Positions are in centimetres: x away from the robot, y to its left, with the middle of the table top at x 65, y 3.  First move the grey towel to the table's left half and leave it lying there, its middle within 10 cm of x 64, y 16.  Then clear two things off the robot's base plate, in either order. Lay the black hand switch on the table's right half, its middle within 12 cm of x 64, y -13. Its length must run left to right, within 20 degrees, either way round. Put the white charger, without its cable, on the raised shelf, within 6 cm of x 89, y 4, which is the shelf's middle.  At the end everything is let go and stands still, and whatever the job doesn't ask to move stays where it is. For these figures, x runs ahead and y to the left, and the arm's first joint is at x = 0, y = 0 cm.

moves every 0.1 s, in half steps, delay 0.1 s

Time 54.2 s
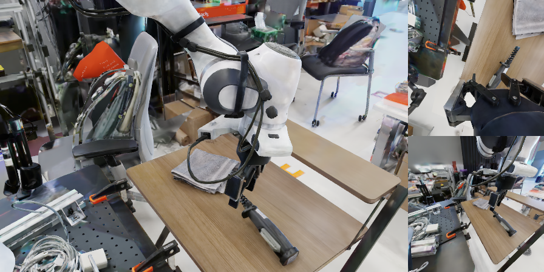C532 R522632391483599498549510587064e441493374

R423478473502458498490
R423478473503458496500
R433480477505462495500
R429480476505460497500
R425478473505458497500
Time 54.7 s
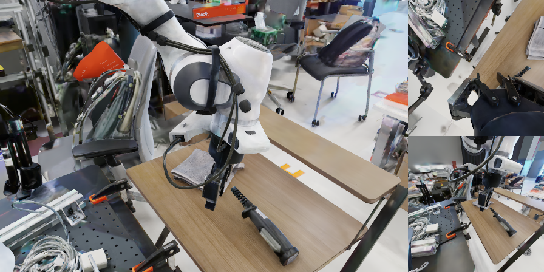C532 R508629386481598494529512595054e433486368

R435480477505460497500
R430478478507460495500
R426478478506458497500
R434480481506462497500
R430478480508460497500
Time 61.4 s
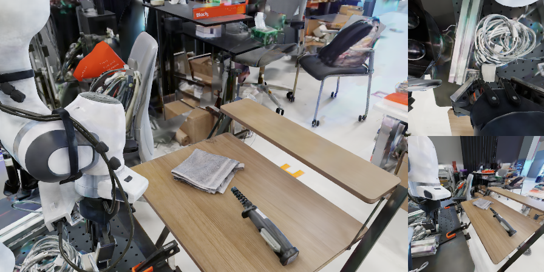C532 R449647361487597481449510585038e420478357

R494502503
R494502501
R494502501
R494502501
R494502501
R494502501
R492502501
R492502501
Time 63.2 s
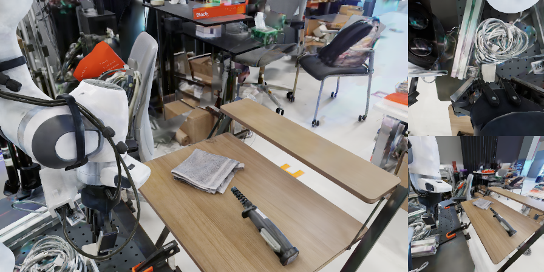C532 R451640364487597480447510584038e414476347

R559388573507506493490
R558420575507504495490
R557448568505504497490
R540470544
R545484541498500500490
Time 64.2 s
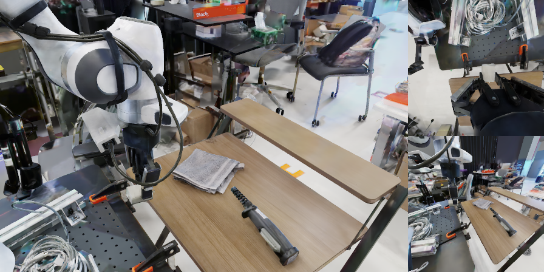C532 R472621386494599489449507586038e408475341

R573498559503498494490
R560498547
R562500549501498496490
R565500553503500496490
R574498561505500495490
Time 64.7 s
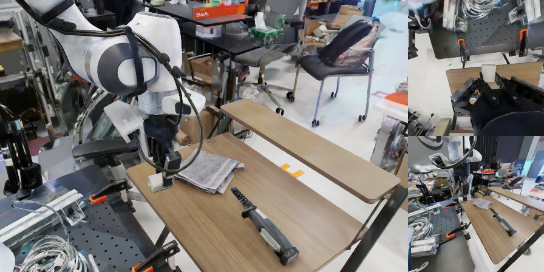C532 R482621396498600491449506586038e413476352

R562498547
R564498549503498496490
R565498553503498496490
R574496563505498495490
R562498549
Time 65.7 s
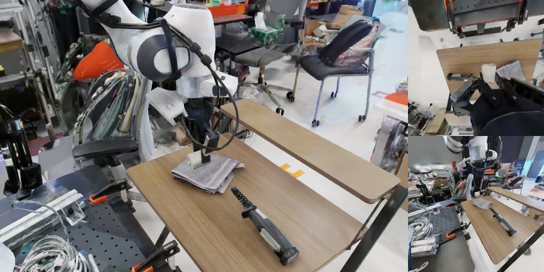C532 R504620416506600498448504585038e420482371

R572496550505500495490
R579494559507500495490
R566494548505500497490
R568494550505500497490
R571494552505500497490
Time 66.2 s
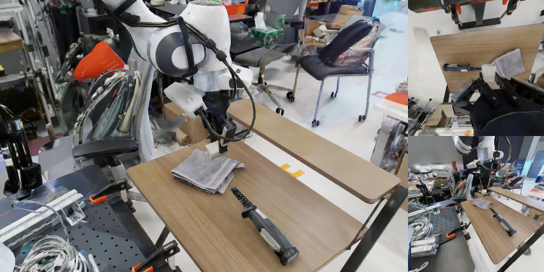C532 R515620426509600501448504585038e425486378

R579492559507500495490
R564492547
R568494548505500497490
R571494552506500497490
R578492561506498497490
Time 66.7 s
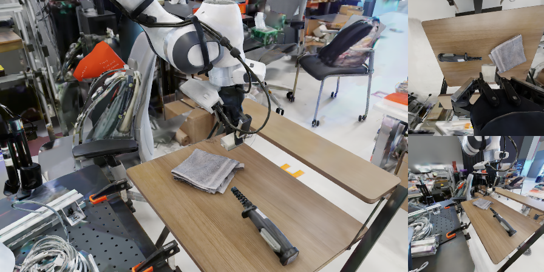C532 R526619436514599505448503585038e430492384

R566492548
R568494550504500499490
R571494552506500499490
R579492559506500499490
R564492545
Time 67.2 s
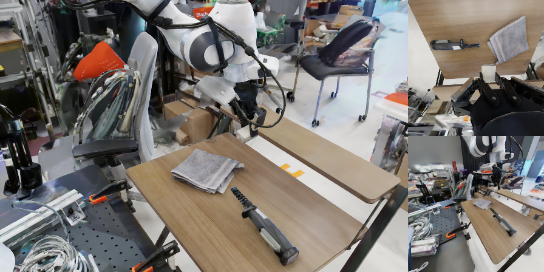C532 R537619446518598509447503585038e435498389

R568494546504498501490
R574494551504498501490
R583494558506498501490
R568494546
R572498546
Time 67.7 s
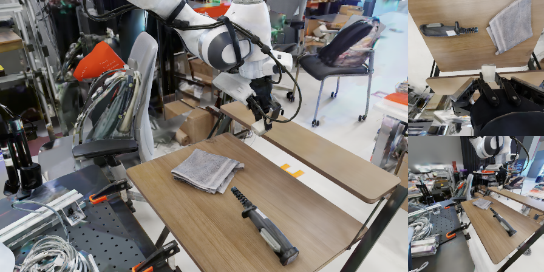C532 R549619455521597511447502585038e441507394

R578500547
R589500555502500502490
R575498545
R577510545
R576522547
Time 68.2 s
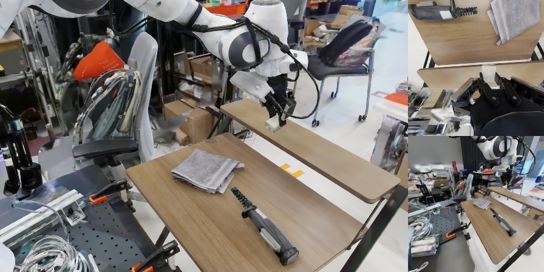C532 R560621462521597512445501584038e449520397

R578524547
R569534540
R556538530
R541536524
R532526519
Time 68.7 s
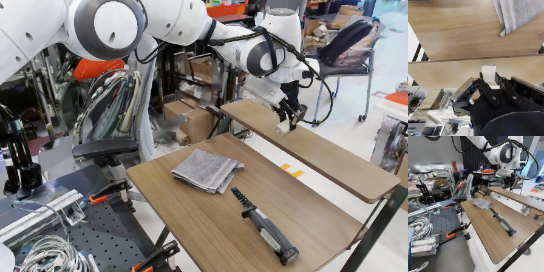C532 R570629468520597513445501583038e457538398

R524516513
R519506509
R515500506
R512498504
R510500501
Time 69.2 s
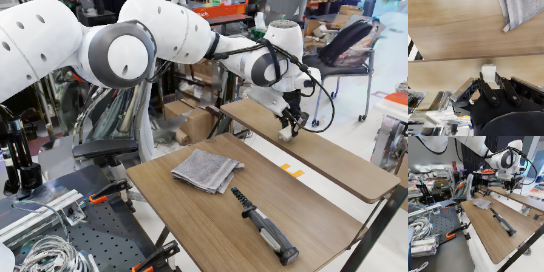C532 R572635470521597513445501583038e460550397

R508504499
R506506497e507526493
R505506495e505522495
R503504492500506502490
R501502492498506502490
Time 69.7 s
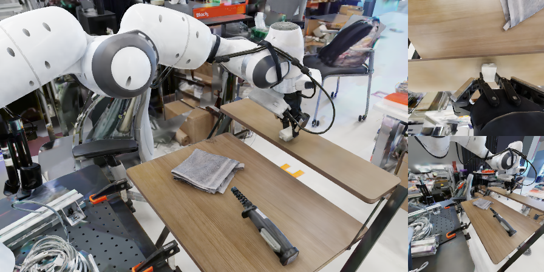C532 R573636471521597514444500583037e460554396

R501500492498506502490
R501500490498506502490
R501500490498506502490
R501500492
R501500492
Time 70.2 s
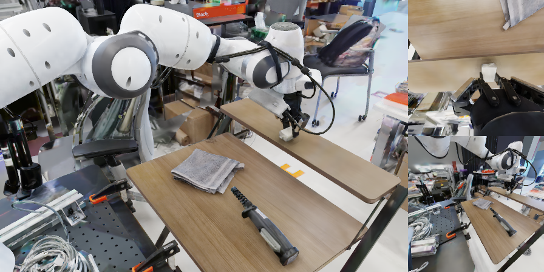C532 R573636471521597514446499584037e461554396

R501500492
R501500494
R503498496
R502498498
hold
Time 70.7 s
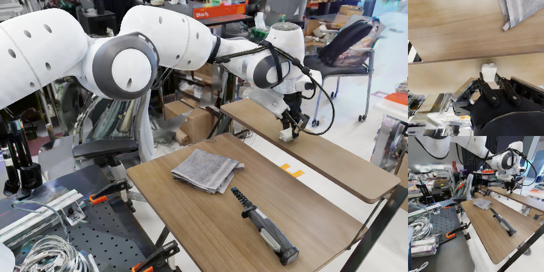C532 R573637471520597513447500585037e461555396

hold
hold
hold
hold
R502498498500500500517
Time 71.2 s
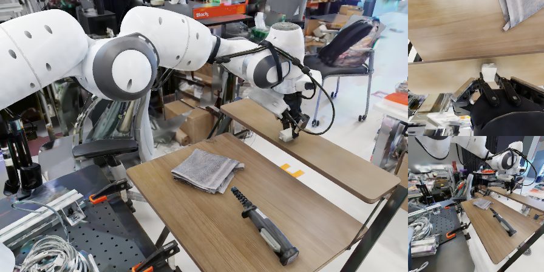C532 R573637470520597513447500585037e461555396

R502498498500500500517
R502498500500500500517
R500496502500500500511
R499494504
R499494504
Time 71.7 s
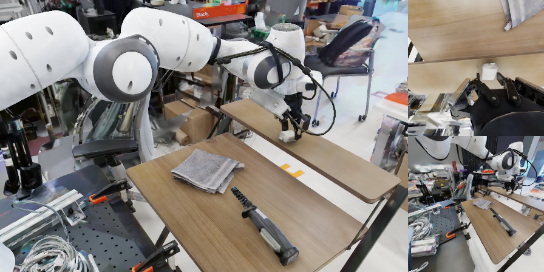C532 R574637470520597512447500585054e461556396

R497496504
hold
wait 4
R494480497
R489458494
R474426484
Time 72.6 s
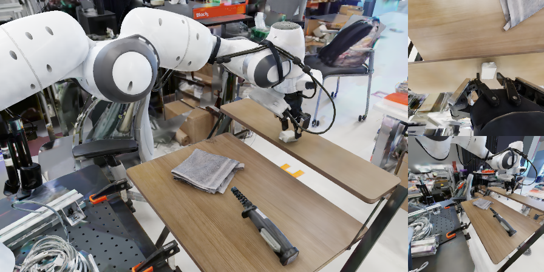C532 R574636470520597512447500585054e461554396

R461398476
R442384464
R424382451
R417402444
R415424442499494504500
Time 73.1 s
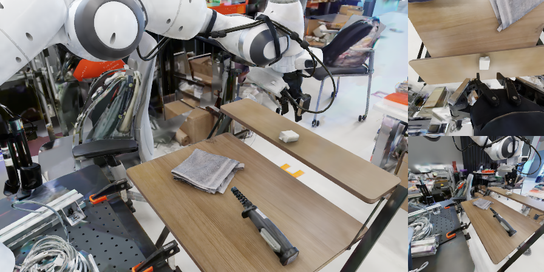C532 R570619469522597513449500586054e456535397

R430458452500494502500
R447482460500494502500
R464496471498494500500
R475502478498494498500
R482500483500494498500
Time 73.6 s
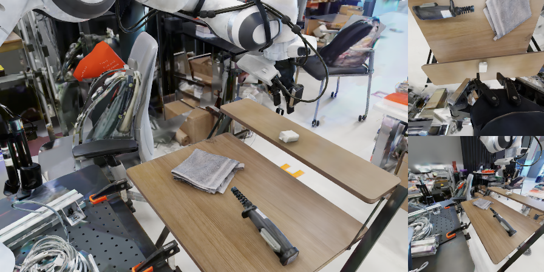C532 R563611464519597512449499586054e450519396

R486496488500494498500
R484498486
R484506486
R488516486
R491518491
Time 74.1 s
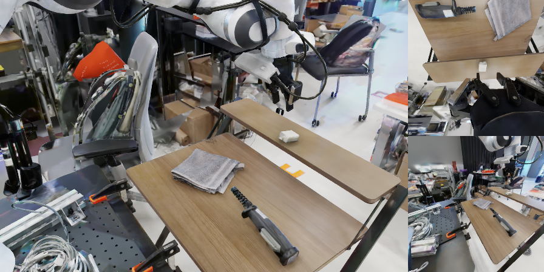C532 R561609463521597513446500584054e448516395

R497516495
R500508500
R503502505
R503498506
R503498506
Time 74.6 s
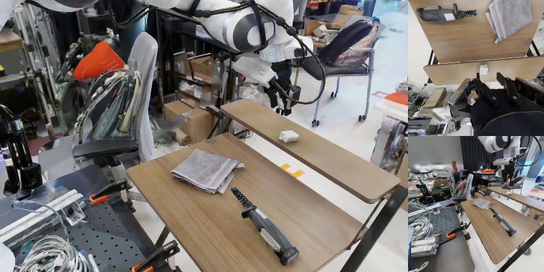C532 R560611462520597512446500584054e448515395

R505498507
R505498505
R505498505
R505498505
R504500503
R504502501
R502504500
R502506500
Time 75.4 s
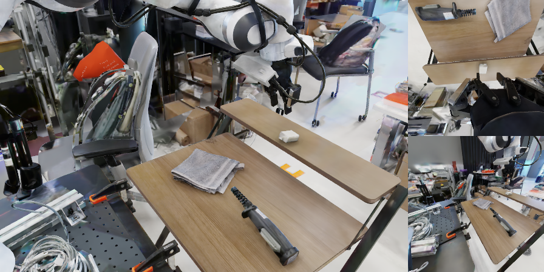C532 R561611462520597513447500585054e448515395

R502506500
R502504500
hold
hold
hold
hold
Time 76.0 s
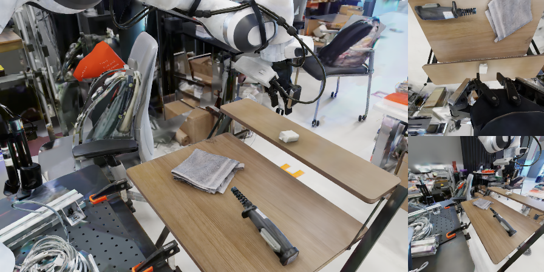C532 R561611463520597513447500585054e448516395

hold
hold
hold
hold
hold
hold
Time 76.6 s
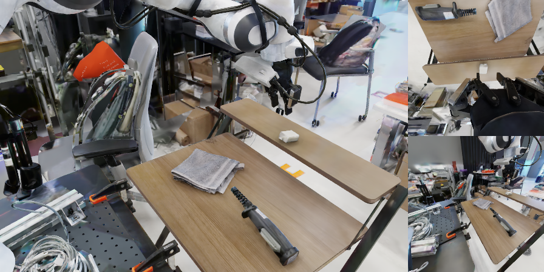C532 R561611462520597513447500585054e448516395

hold
hold
hold
hold
hold
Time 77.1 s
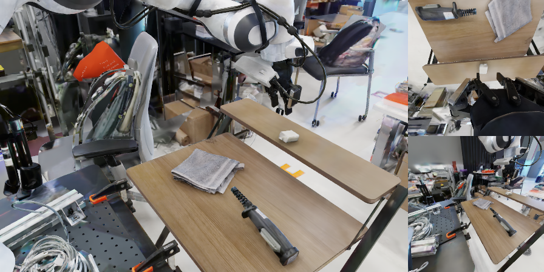C532 R561611462520597513447500585054e448516395

hold
hold
hold
hold
hold
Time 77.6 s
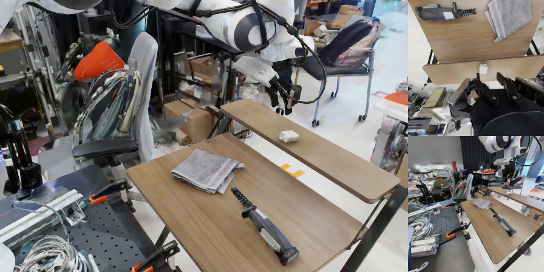C532 R561611462520597513447500585054e448516395

done
